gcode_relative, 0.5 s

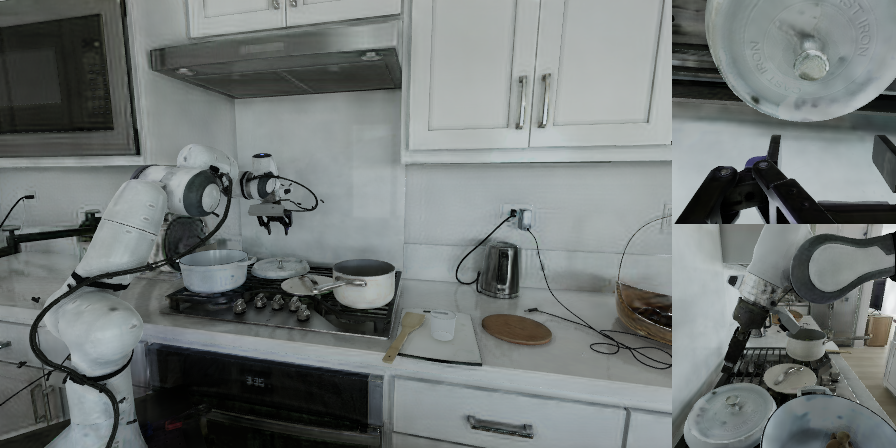R 624 501 207, 29 30 -91, -74 67 -1, 67. Camera 52 -815 476, 54 83 -16, 84 -55 -1

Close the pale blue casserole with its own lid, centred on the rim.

G91 G1 X2.1 Y0.3 Z-0.1 A0.0 B0.0 C-0.1 S66.5
